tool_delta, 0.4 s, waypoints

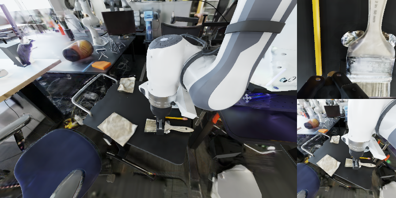R 44 411 246, 3 100 0, -11 0 -99, 58. Camera 437, -1 70 71, 100 2 0

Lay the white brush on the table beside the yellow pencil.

R486509513500497502460
